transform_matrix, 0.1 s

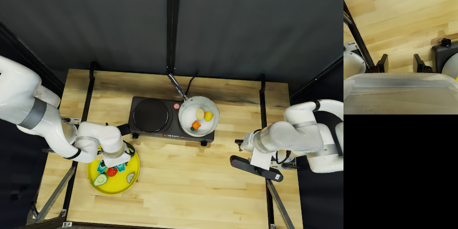R -45 -303 201, 0 0 -100, 26 96 0, 46. L -129 235 75, -25 6 -97, -42 89 16, 47. Camera -204 3 1084, 31 1 -95, 7 -100 1
right matrix: -0.965 0.264 -0.001 -0.045 0.264 0.965 0.000 -0.303 0.001 -0.001 -1.000 0.201; gripper: 0.046
left matrix: -0.872 -0.419 -0.252 -0.129 -0.446 0.893 0.057 0.235 0.202 0.162 -0.966 0.075; gripper: 0.047

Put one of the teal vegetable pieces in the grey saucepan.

right matrix: -0.965 0.263 -0.002 -0.045 0.263 0.965 0.000 -0.303 0.002 0.000 -1.000 0.201
left matrix: -0.860 -0.442 -0.254 -0.128 -0.468 0.882 0.050 0.228 0.202 0.162 -0.966 0.079; gripper: 0.036
